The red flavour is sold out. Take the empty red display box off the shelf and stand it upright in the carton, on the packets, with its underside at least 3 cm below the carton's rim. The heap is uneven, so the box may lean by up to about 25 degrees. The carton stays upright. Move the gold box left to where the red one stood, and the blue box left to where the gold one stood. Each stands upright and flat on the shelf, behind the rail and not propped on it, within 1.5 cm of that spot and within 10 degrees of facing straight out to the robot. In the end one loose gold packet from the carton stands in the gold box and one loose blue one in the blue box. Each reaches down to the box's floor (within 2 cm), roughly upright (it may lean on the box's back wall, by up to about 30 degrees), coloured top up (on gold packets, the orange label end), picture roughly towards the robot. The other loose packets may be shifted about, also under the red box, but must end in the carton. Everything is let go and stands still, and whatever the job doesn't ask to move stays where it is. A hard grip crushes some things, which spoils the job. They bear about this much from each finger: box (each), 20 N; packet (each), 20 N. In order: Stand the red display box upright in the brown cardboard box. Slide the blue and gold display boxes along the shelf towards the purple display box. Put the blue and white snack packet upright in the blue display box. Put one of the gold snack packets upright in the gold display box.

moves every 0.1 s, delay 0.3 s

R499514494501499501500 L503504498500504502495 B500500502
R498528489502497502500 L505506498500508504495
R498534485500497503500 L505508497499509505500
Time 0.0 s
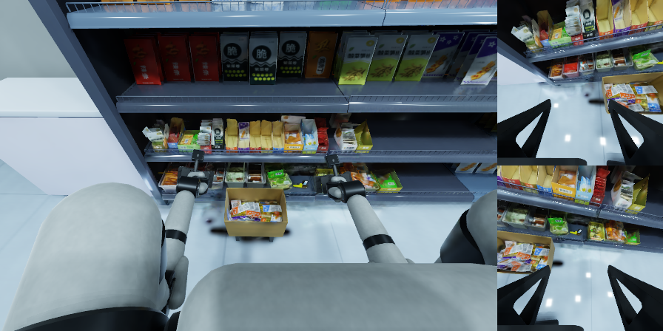C545 R586658384512567573598480502089e577603267 L445652387484563576597524500089e457602269

R498539481499497503500 L503509496499509505493
R499534485501497503500 L504509497499510505495
R499530486501497502500 L504508497499508505500
R498533485501497502500 L503508496499508506494
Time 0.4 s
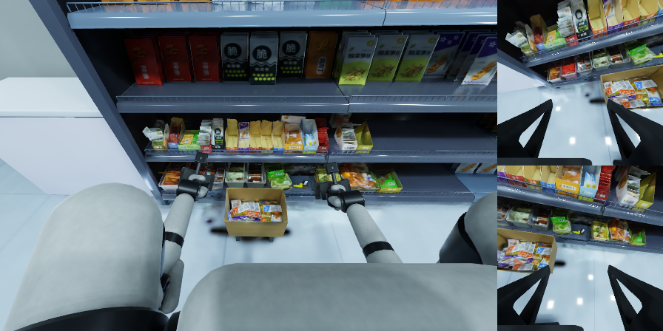C545 R585665382509566575598482504090e577604265 L447654386489563577596527492084e455601268

R496535485501497503500 L506507498500510505495
R496532485500497503500 L504508498499509505495
R495529488502497503500 L503507498499509505493
R495530488503497503500 L505506499500510505495
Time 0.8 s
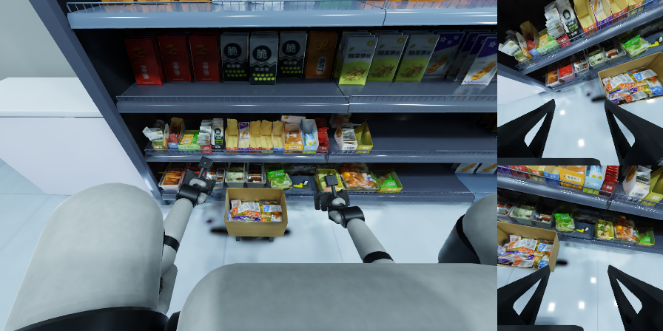C545 R586679376503564577599485508090e576605264 L450659385495563577592534478074e451600266

R495530488501497503500 L504505500501509505500
R495528490501497503500 L504506498500509505493
R495526494503496503500 L505506498500510505495
R491522496503496504500 L504505500500508505500
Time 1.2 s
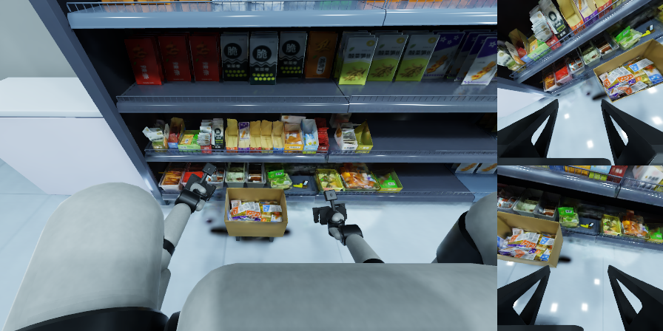C545 R585693369498563577599489511090e574604267 L452663383501565576586539466066e448599266

R490526497503496504500 L503508500500509506493
R493536489502497503500 L507513498499510506495
R497537486501497502500 L503512498500509505500
R492541484501496503500 L502512499500508505493
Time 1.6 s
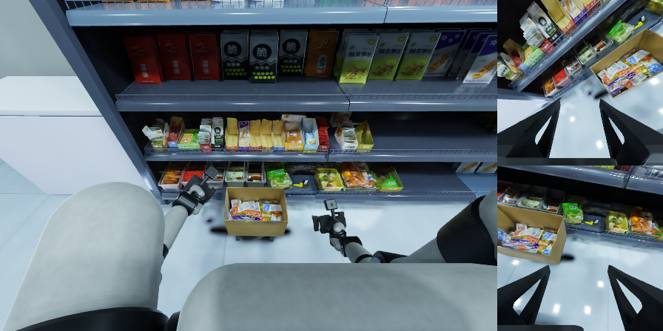C546 R582702362494561579599493513090e567604273 L451665380508566575577543454059e440599264

R492540483500496504500 L504513499500509506493
R496529490501498503500 L504510500500506504500
R496526491502498502500 L501508501500505503500
R497529490502498502500 L503507500500507504495
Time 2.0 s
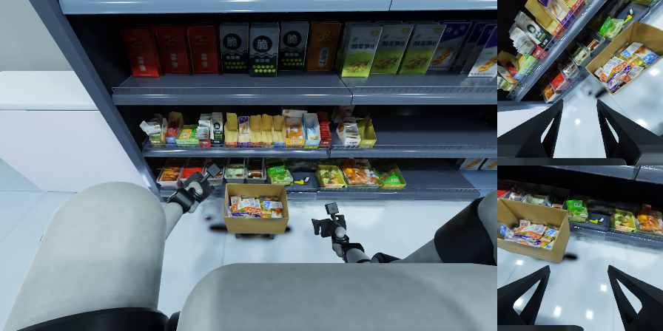C546 R582705358489559580598496517090e566606271 L454661377513567573568547444050e435597261

R497535484500497503500 L505510499500510506495
R500529488501498502500 L503510500500506504500
R500526490502498501500 L501508501500504503500
R501529489502498502500 L504507501500507504495
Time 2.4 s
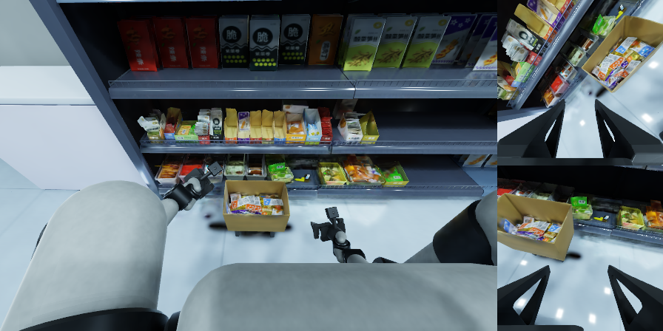C547 R578705354485557581598498519090e564606268 L455655376518568571559550437044e428592261

R501534485500498502500 L505509500500510505495
R502528489502498502500 L503509499500506504495
R500526489502498502500 L503508500501505503500
R501531488502498502500 L506509500501507504495
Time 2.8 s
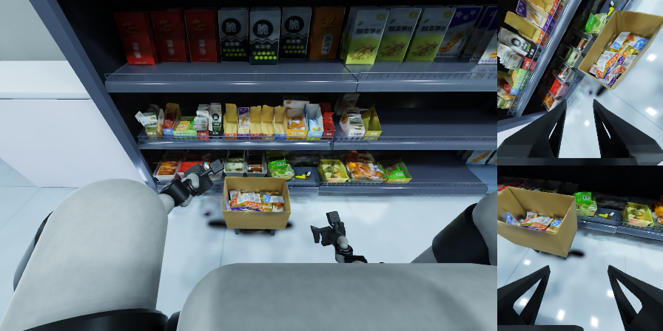C546 R582705352480555581597501523090e569607269 L460649377520570568551552431039e429588263

R501533486500498502500 L505511499500509505494
R501526490501498502500 L504507501501506503500
R500526489502498502500 L503505502501505503500
R501518493 L503504501500504502500
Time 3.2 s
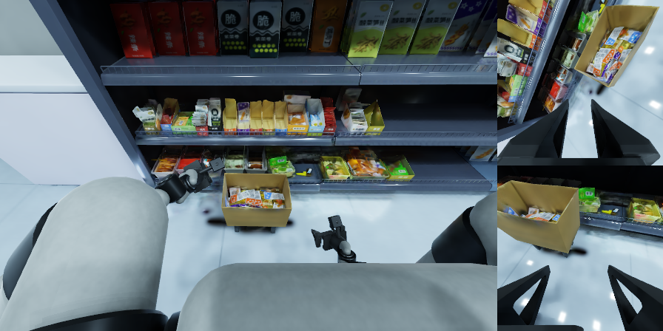C546 R579707348477553581597503526090e567608266 L459645374523572565542553427032e423584262

R502519492501499501500 L503503502501504502495
R501518492 L503505501501504502495
R502518492501499501500 L504504501501505502500
R501516492 L504503501501504502500
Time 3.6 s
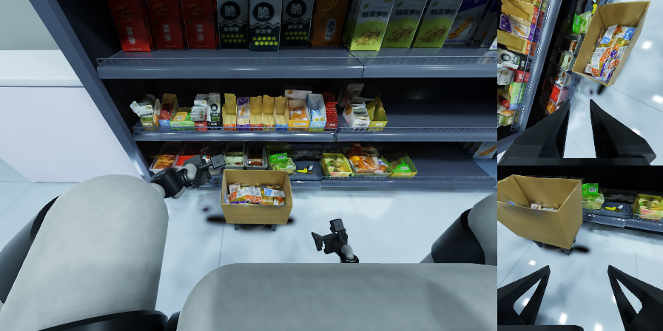C546 R575704345474552582596505528090e564607264 L456637374525573564535555424029e417578263

R502513494501499501500 L504502501501503502500
R503510496 L504502501500503501500
R503509496 L503501502500503501500
R503509496501499500500 L502501501501502501500
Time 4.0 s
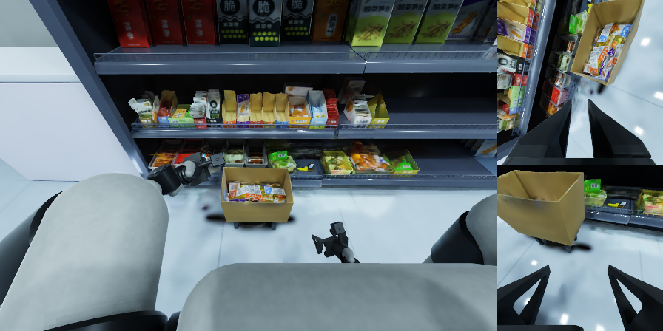C546 R576707342472551581595506529090e566609262 L458636372526574562530555422025e417577261

R501509496 L503500501501503501500
R502507497 L503500502
R502504498 L502499503
R502502499 L502498502
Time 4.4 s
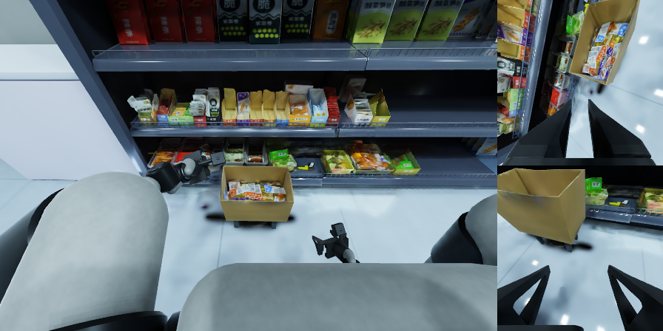C546 R579703342470550581595507531090e569606263 L461631372526575561527555421025e419572262

R502501499 L503498502
R502501499 L502499502
R502501498 L502499501
R501501499
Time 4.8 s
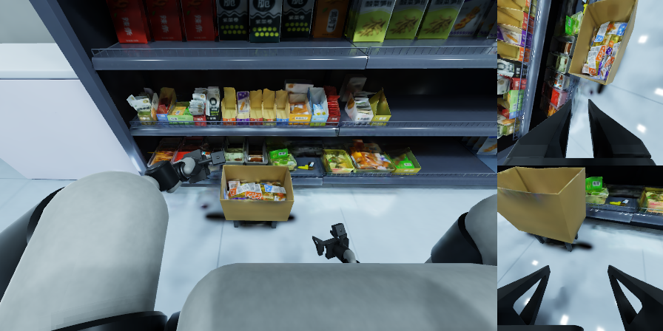C546 R578705340470550581595506531090e568607261 L461631372527575561526555421025e418572262

hold
hold
hold
hold
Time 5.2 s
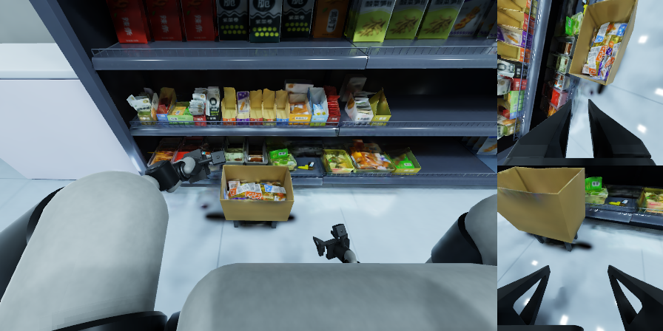C546 R579704340471550582595506530090e569607261 L461631372527574561526555421025e418572262

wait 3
B504498500
B509496499
B514495499
B517494500
B518493500
B518493500
B518493500
B518493500
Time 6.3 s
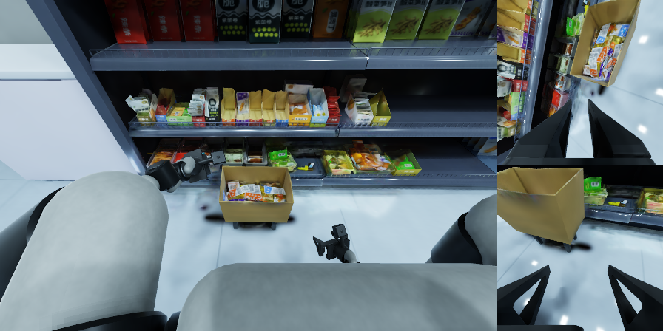C546 R578701342471550582595506530090e567603264 L460627375528574561525555421025e416569265

B518493500
B518493499
B518492499
B518492500
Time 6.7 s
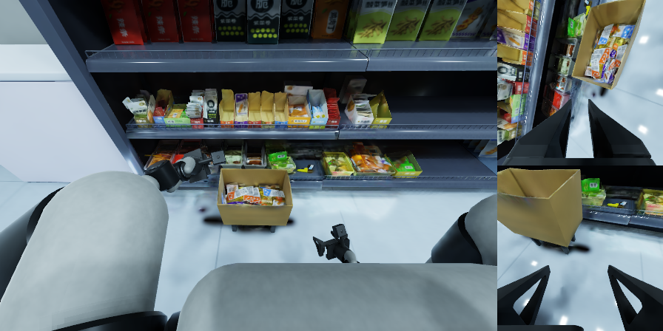C547 R576704335471550582595506529090e565606256 L459630369528574561525555421025e414571259

B518492500
B518493500
B518493500
B518493499
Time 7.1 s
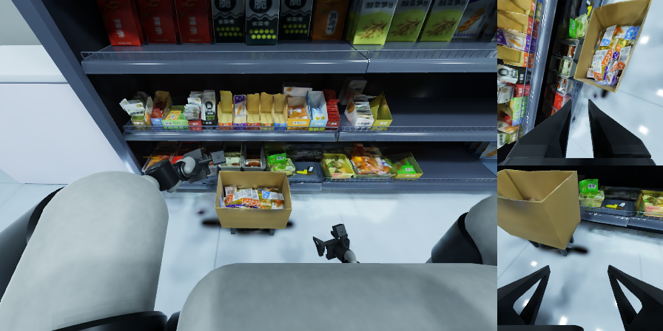C546 R573705338471550582595506530090e563608260 L456631371528574561525555421025e412573262

B518493499
B518493500
B517493500
B517493499
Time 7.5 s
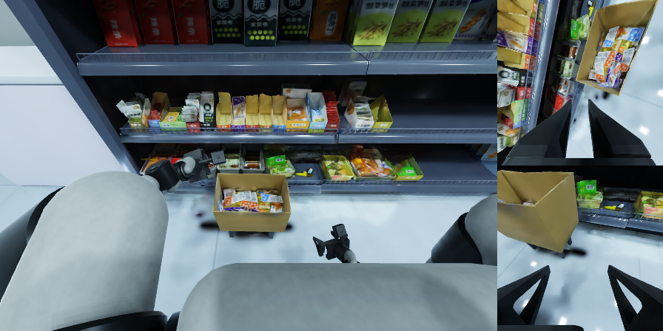C546 R580704342471550582595506530090e569606263 L463630375528574561525555421025e418571266

B517493499
B518493500
B518493500
B518493500
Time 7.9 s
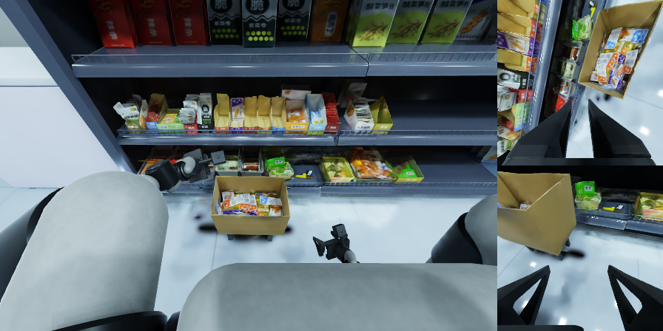C546 R576706342471550582595506530090e566609263 L459632374527574561525555421025e415574264

B518492499
B518492499
B518492500
B518493500
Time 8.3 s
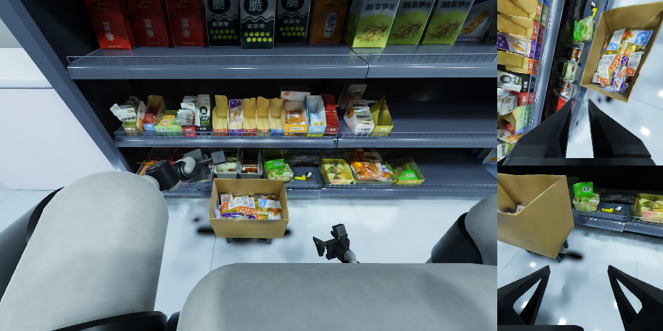C546 R581704342471550582595506530090e570607263 L463630374528574561525555421025e419572264

B518493500
B518493499
B518493499
B518493499
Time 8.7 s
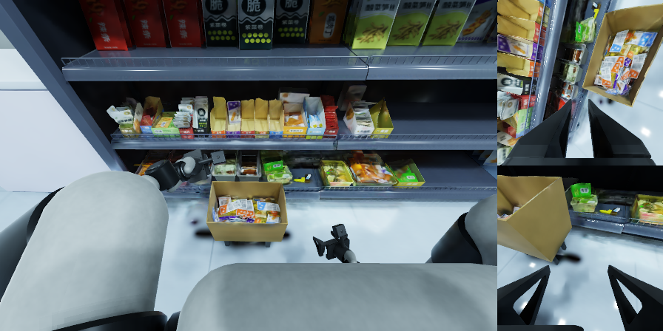C546 R582707340471550582595506531090e572609262 L464633373527574561526555421025e421574263

B518493500
B518493500
B518493500
B518493499
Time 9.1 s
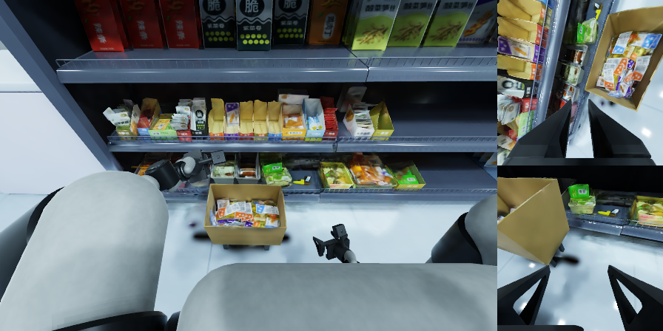C546 R577707342470550581595506531090e567610264 L460633374527574561526555421025e416575264

B518493499
B518492500
B518492500
B518492499
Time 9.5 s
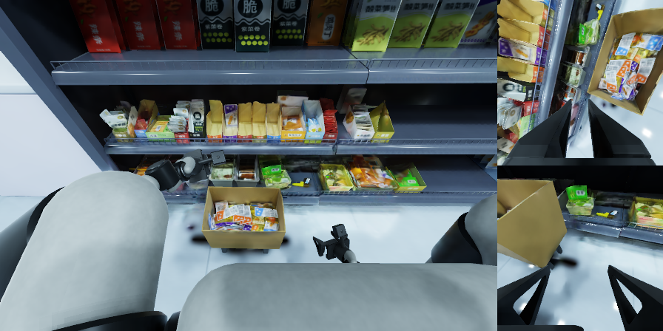C546 R581707341470550581595506531090e571609263 L463633373527574561526555421025e420574263

B518493499
B518493500
B518493500
B517493499
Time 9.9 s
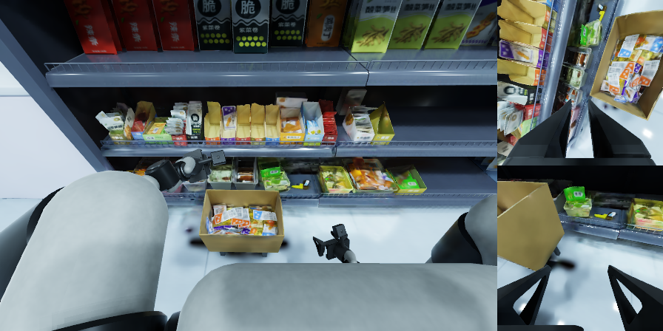C545 R579698341471550582595506530090e569600262 L462623373527574561525555421025e418565263

B517493499
B517493500
B518493500
B518493499
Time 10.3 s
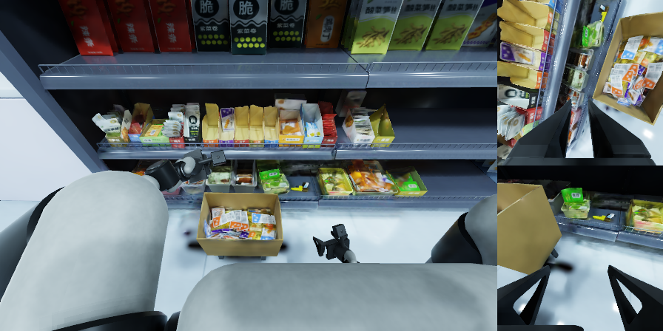C546 R580704344470550581595506531090e571607265 L463630376527574561526555421025e420572265

B518493499
B518493500
B518493500
B518492500
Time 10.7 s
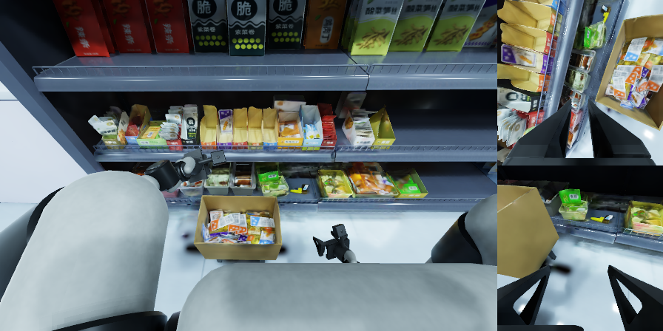C546 R580704340472550582595506529090e569606261 L463630374528574561525555420025e418571264

B518492499
B518492499
B518493500
B518493500
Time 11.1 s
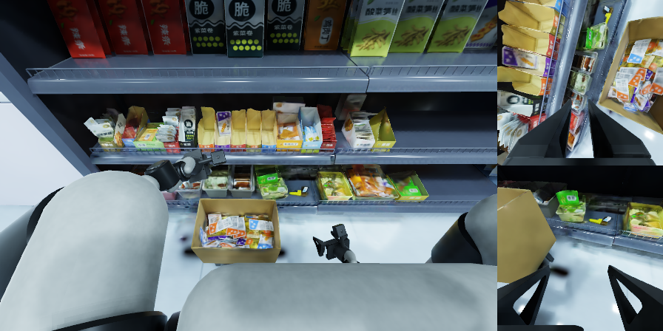C546 R575707342471550582595506530090e564609264 L458633376528574561525555421025e414574266

B518493499
B518493499
B518493500
B518493500
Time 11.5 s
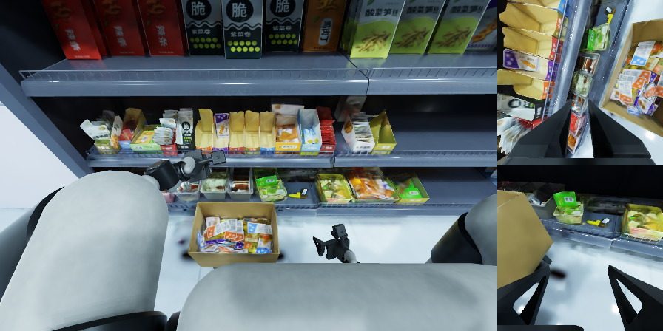C546 R574705341470550581595506531090e564608262 L456631373527574561526555421025e413573263

B518493500
B518493499
B518493499
B518493499
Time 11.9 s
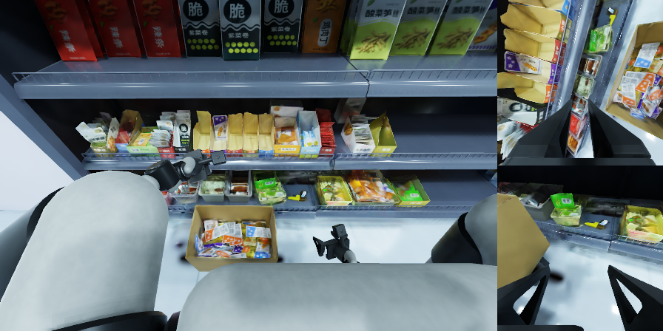C545 R579703343469550581595506532090e570605265 L461629374526574561527555421025e419571263

B518492500
B518492500
B517492500
B517493499
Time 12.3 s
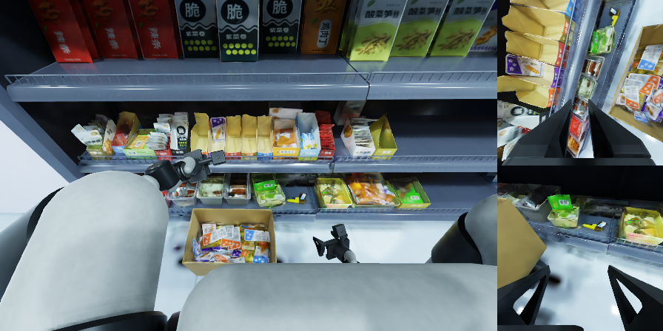C546 R579706340470550581595506531090e569608261 L461632372527574561526555421025e418573262

B517493499
B518493499
B518493500
B518493500
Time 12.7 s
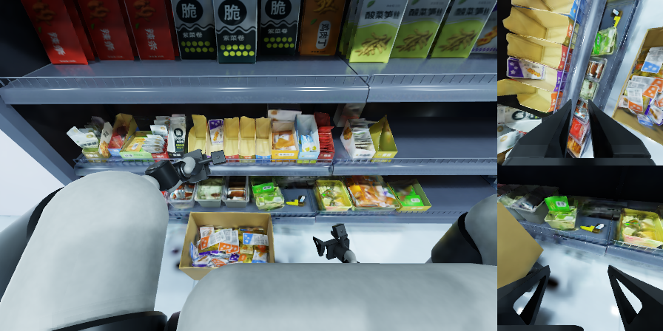C546 R581706339470550581595506531090e571609260 L464632371527574561526555421025e420574261

B514495500
B509496500
hold
hold
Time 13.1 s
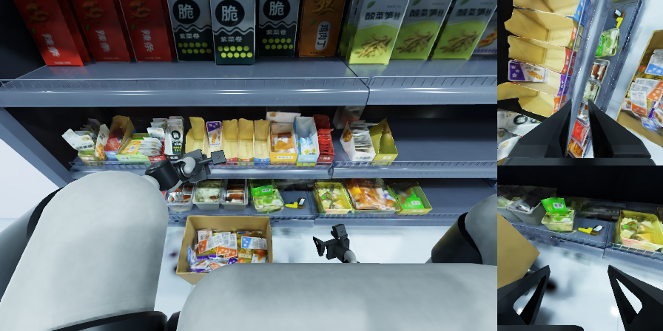C546 R576705341470550581595506531090e566607262 L459631374527574561526555421025e415572263

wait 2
L506505513497501506500
L512508526493502511500
L518505536492502511500
L519500539493502511500
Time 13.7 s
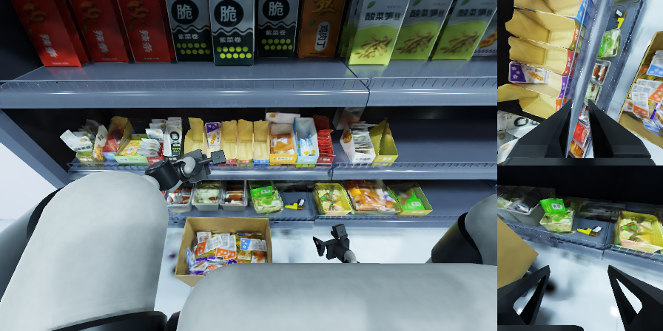C546 R580704341471550582595506530090e570606262 L463630374527575560523555420025e420571266

L517501535493502510500
L517502528494502508500
L513501523496501507500
L509501513498501504500
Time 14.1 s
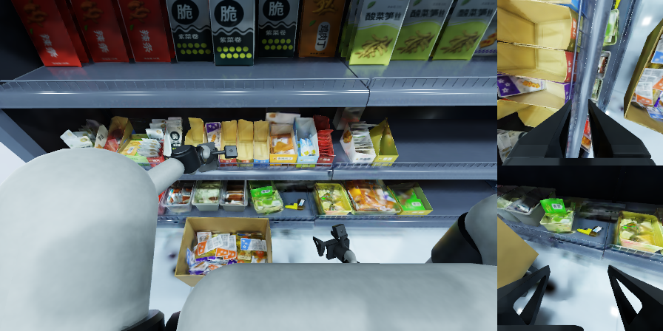C546 R580704341471550582595506530090e570606262 L468634386515586550512548413025e430572280

L508502510497501503495
L505504509496501504495
L504504510497501504500
L509501509498502503500
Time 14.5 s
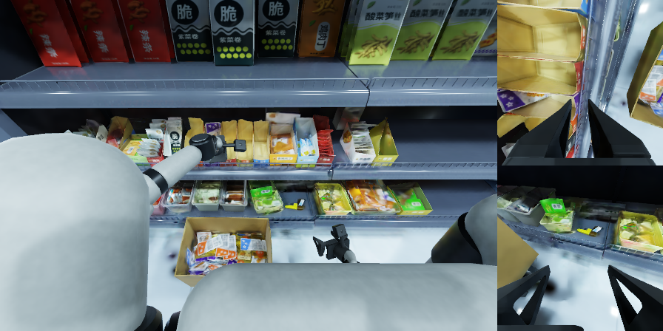C546 R580704341471550582595506530090e570606262 L473635394508589545507544411024e439571290

L507502507498501502500
L505503507498501502500
L505503507498501503500
L505502507498501503500
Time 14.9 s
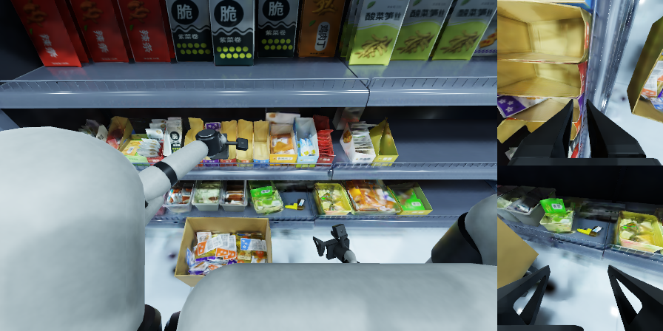C546 R580704341471550582595506530090e570606262 L474636397504591541504541409020e444570294

L505501504
L504502501
L501503500
L500503499
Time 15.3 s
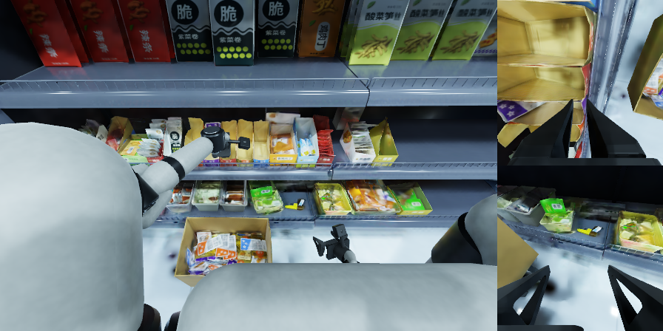C546 R580704341471550582595506530090e570606262 L475636400501592539502539408020e448569297

hold
hold
hold
hold
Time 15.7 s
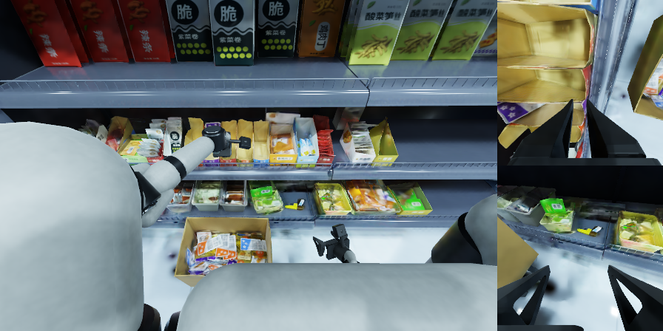C546 R580704341471550582595506530090e570606262 L475636400501592539502539408020e449569298

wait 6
L500509504
L500517507
L501522508
L503521509
L503518507
L503514505
L503507504
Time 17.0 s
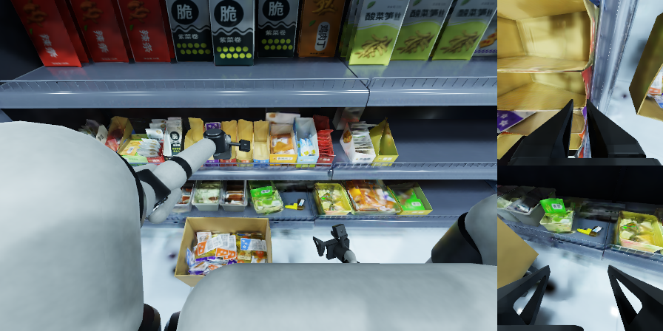C546 R580704341471550582595506530090e570606262 L475641401500592538501538408020e452569299

L502503502
L501501501501499499495
L500501501501499499495
L499501501501499500492
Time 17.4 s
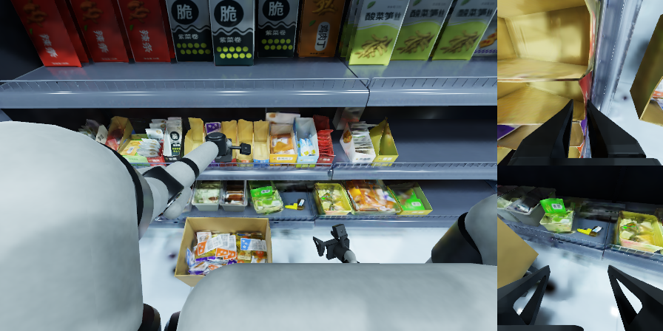C546 R580704341471550582595506530090e570606262 L475647403500593538501538407020e458570301

L499501502501499500494
L499501501500500500495
hold
L500502500
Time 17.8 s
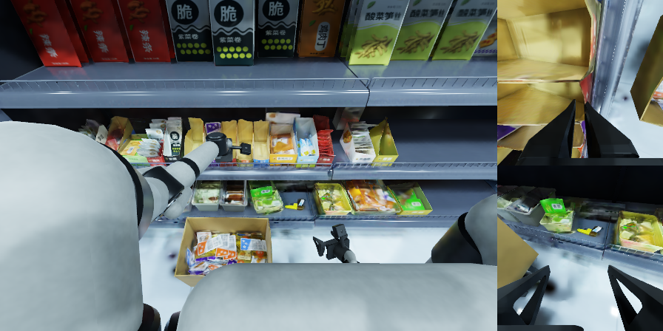C546 R580704341471550582595506530090e570606262 L475647403500592538501538408011e458570301

L500502499
L500502499
hold
hold
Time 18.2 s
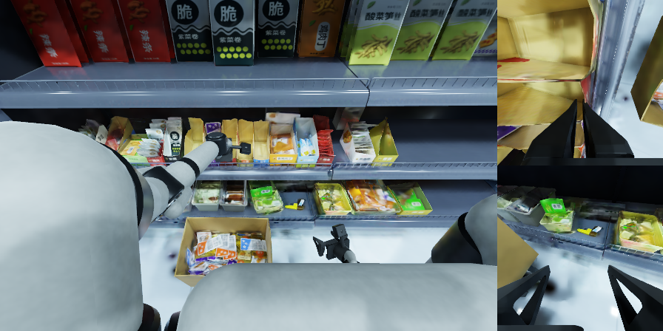C546 R580704341471550582595506530090e570606262 L475647404501592538501538408008e458570301

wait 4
L500501500500500500495
L500502500500500500495
L500502500500500500495
hold
hold
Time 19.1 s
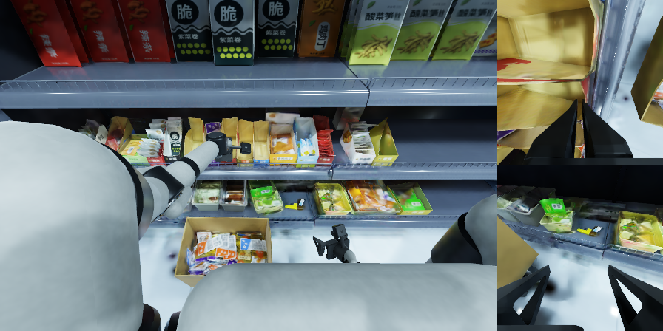C546 R580704341471550582595506530090e570606262 L475646404501592539501539408007e458570301

hold
L500490500500500500506
L500478499
L498472495
L494471492
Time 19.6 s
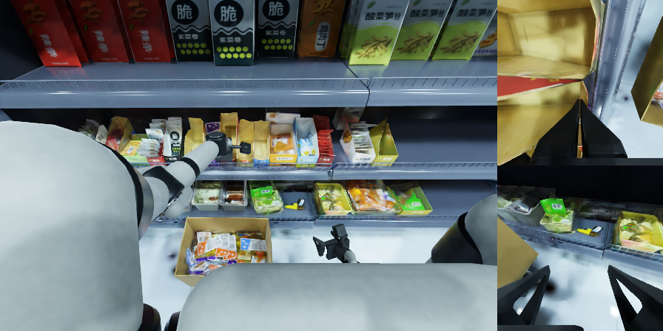C546 R580704341471550582595506530090e570606262 L476646404501592539501539408001e457569301

L494484478
L494496467
L493504464
L491508461
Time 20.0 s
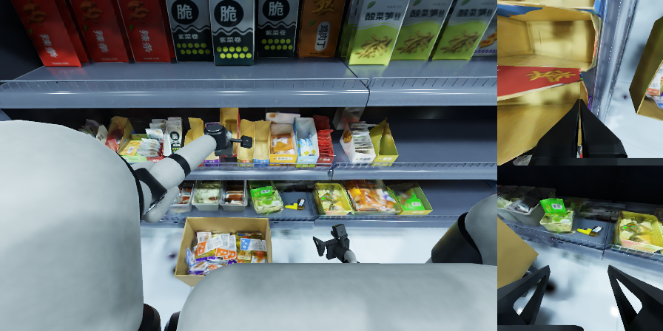C546 R580704341471550582595506530090e570606262 L477635401501592540501540408001e450568298

L493503462
L495501465
L494503465
L494503464
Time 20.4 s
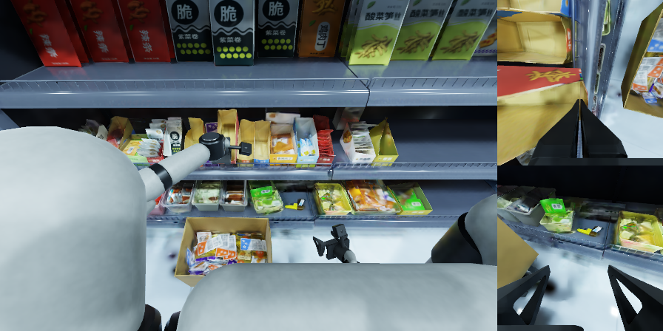C546 R580704341471550582595506530090e570606262 L476634389501592539501539408001e439568291

L495503466
L495502479
L496502484
L498501484
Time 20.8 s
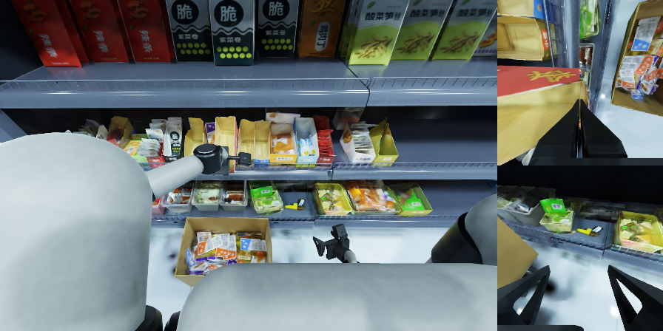C546 R580704341471550582595506530090e570606262 L475634373501592539500539408001e430566283

L499502482
L497503485
L497502489
L499502491
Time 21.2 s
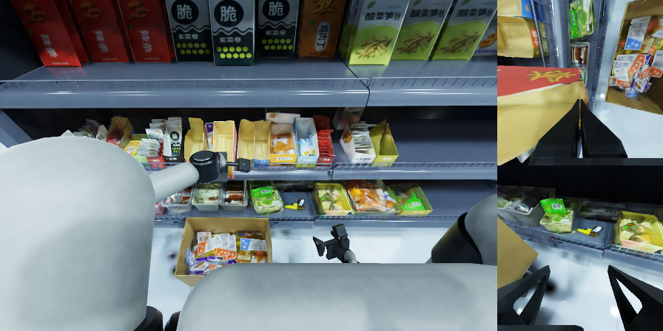C546 R580704341471550582595506530090e570606262 L474633367501592539500539408001e426565279

L499502491
L499502491
L499502491
L499503493
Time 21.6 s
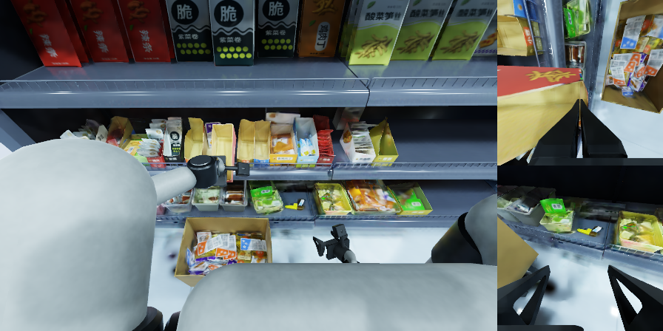C546 R580704341471550582595506530090e570606262 L474633363501592539500539408001e424564277

L499502496
L499502498
L500502499
L500502499
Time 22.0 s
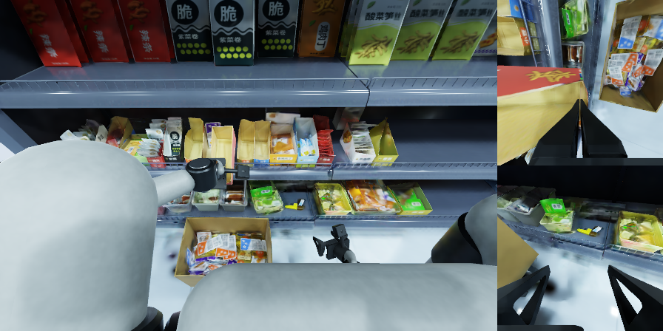C546 R580704341471550582595506530090e570606262 L474633360501592539500539408001e423563276

L500502499
L500502499
L500502499
hold
hold
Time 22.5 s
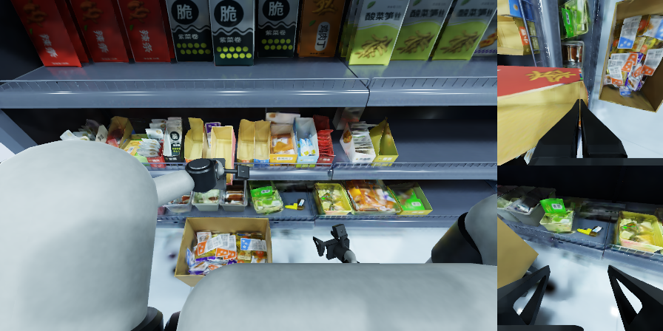C546 R580704341471550582595506530090e570606262 L473633360500592539501539408001e423564275

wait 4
L505511490502499496500
L510521479504498492500
L511530470503497491500
L505523478502498495500
L504520483501493495500
L504522483500489493500
L505520484499492494500
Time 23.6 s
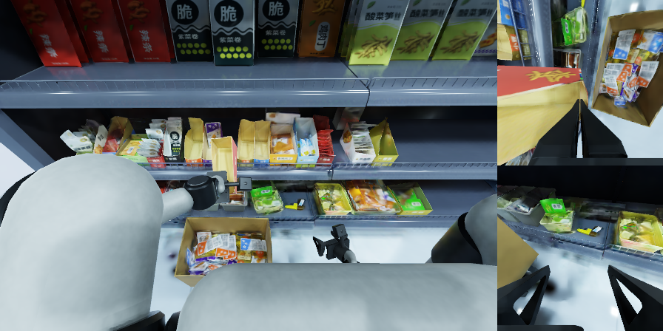C546 R580704341471550582595506530090e570606262 L477641351508590543507542410001e422569269

L505521483497490494500
L502520486496485494500
L503524484496482493500e513526489
L505528479494482493500
